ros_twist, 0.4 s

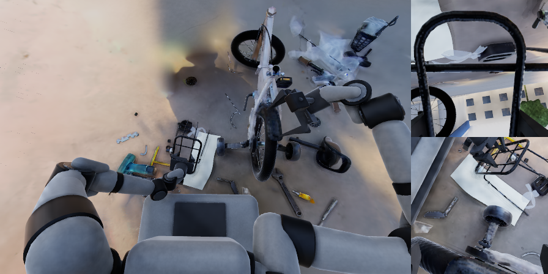R 367 -245 466, -10 66 -74, 93 32 16, 89. L 383 81 110, 83 -7 -56, 17 98 13, 61. Camera 89 -34 933, 43 1 -90, 0 -100 -1

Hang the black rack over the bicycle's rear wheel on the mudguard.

right_twist: {linear: {x: 0.005, y: -0.102, z: 0.021}, angular: {x: -0.09, y: -0.15, z: -0.34}}
right_gripper: {position: 0.089}
left_twist: {linear: {x: -0.004, y: -0.012, z: 0.105}, angular: {x: -0.01, y: 0.07, z: -0.01}}
left_gripper: {position: 0.020}
